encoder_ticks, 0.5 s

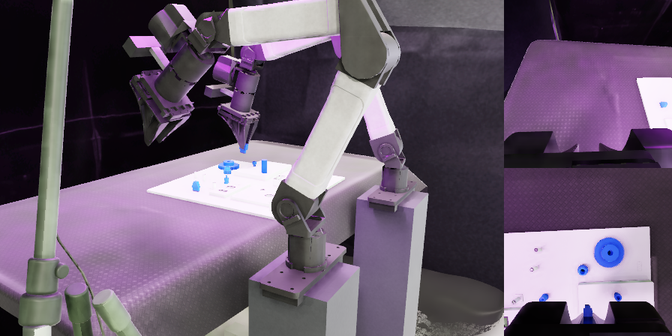R joints 9 113 95 -54 3 11, 405 -188 96, 31 0 -95, -5 -100 -1, 10. L joints 5 65 60 -36 4 3, 311 266 199, 75 -1 -67, 0 -100 1, 28. Camera -328 951 382, 51 -82 -25, -85 -53 0
2152,3337,3130,1434,2083,2176,10,2101,2792,2726,1638,2093,2079,28

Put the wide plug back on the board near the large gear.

2050,3417,3231,1402,2052,2055,0,2101,2792,2726,1638,2093,2079,27
